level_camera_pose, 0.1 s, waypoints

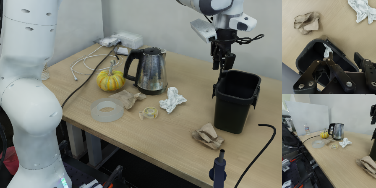R 271 496 905, -1 100 0, -20 0 98, 55. Camera 695, 0 55 84, 100 1 0
R568624476499600500480500598055

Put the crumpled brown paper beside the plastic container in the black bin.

R556625479499600500465500594055
